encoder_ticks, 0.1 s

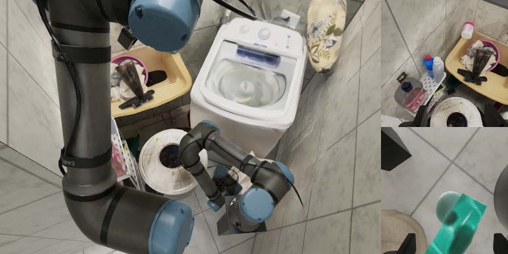R joints -50 -198 -114 41 94 -107, 246 -158 285, -9 6 -99, 55 83 0, 88. L joints -109 -85 -41 -132 124 -69, 324 125 1521, 37 48 -79, 80 -60 1, 68. Camera -132 25 1874, 49 -3 -87, -7 -100 -1
1475,-210,747,2509,3122,828,88,806,1082,1577,545,3460,1260,68

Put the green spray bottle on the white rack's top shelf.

1483,-216,751,2513,3116,837,87,806,1082,1577,545,3460,1260,68
